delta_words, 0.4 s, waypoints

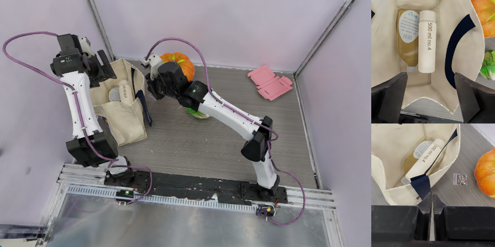R -127 628 513, -70 40 59, 65 1 76, 3. L -307 616 545, 2 75 66, 91 -29 30, 75. Camera 929, 2 87 49, 100 -2 0

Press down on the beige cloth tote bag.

R left 53 up 5 near 25 tipaway 2 ccw 8 tipleft 3 close 1 L right 0 tipaway 0 open 1
